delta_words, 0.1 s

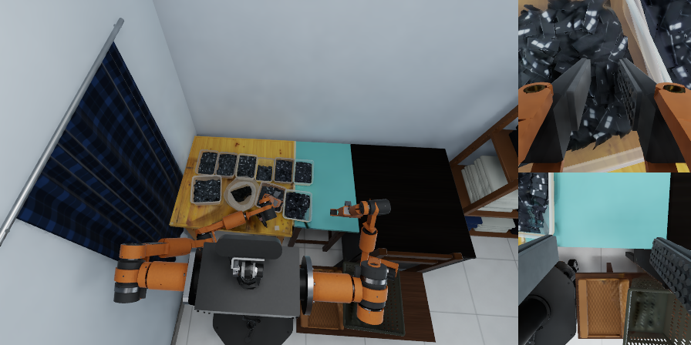R 399 1321 458, 2 97 25, 100 0 -9, 73. L 100 1495 602, 23 90 36, 85 -1 -52, 24. Camera 1535, 0 89 46, 100 0 0

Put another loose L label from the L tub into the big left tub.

R right 0 L right 1 down 3 away 1 ccw 4 close 2
